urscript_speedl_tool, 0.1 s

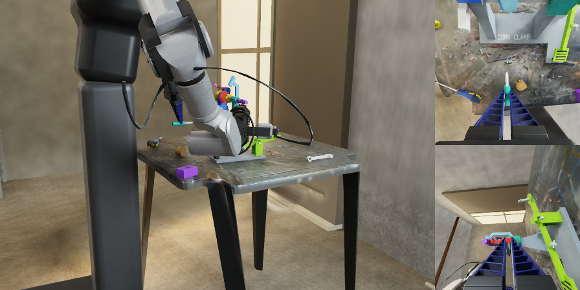R 93 195 1214, 41 -5 91, -3 100 7, 12. L -126 213 1337, 24 97 10, 37 0 -93, 12. Camera 325, 0 22 98, 100 0 0

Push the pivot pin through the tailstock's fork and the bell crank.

speedl(in_tool([0.002, -0.001, -0.003, 0.00, 0.00, 0.00]), a=5) # right
rq_move(255) # right
speedl(in_tool([0.086, 0.126, -0.079, -0.05, 0.04, 0.08]), a=5) # left
rq_move(255) # left
